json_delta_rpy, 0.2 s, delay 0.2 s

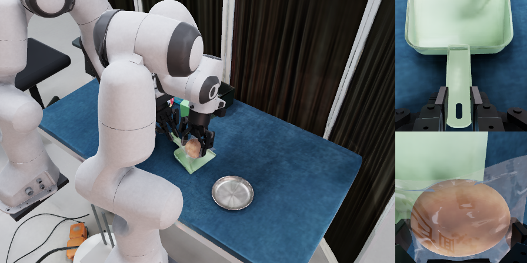R 388 -118 75, -35 -4 -94, -11 -99 8, 79. L 427 12 37, -8 -59 -80, -99 14 -1, 18. Camera -305 -687 1016, 57 45 -69, 62 -79 0

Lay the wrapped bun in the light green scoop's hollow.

{"right": {"position": {"x": -0.4, "y": -0.1, "z": 0.1}, "rotation": {"roll": 0.1, "pitch": 0.1, "yaw": 0.1}}, "left": {"grip": 0.00}}
